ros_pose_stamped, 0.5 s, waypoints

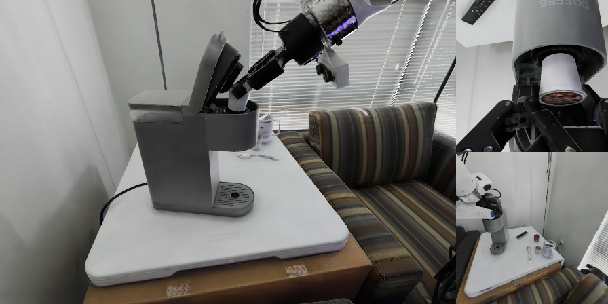R 645 151 314, 59 50 -64, -65 76 0, 50. Camera 323 472 432, 64 -57 -51, -67 -74 -1
pose: {position: {x: 0.6454, y: 0.1505, z: 0.3136}, orientation: {x: -0.312, y: 0.850, z: 0.146, w: 0.399}}
gripper: {position: 0.0497}

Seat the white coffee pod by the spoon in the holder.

pose: {position: {x: 0.6527, y: 0.1550, z: 0.2890}, orientation: {x: -0.315, y: 0.862, z: 0.138, w: 0.372}}
gripper: {position: 0.0094}
